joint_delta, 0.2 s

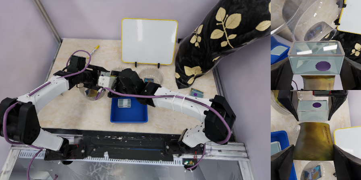R joints 54 83 61 -6 5 -42, 289 27 209, 57 66 -49, 77 -22 60, 68. L joints -19 88 59 -21 18 -93, 353 94 150, 47 -49 -74, 76 -21 62, 74. Camera -123 -47 864, 49 -2 -87, -5 -100 0

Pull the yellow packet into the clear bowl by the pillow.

R506475481485507498497 L501508494497500501459
